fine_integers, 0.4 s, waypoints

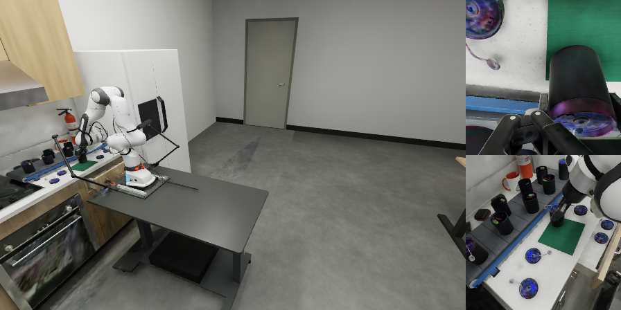R 518 34 246, 50 8 -86, -17 98 -1, 62. Camera -1264 1089 1081, 33 -83 -45, -93 -37 0
51810,3448,24552,-2297,26059,529,6209

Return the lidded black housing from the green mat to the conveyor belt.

51888,3592,24716,-2349,26077,648,2255
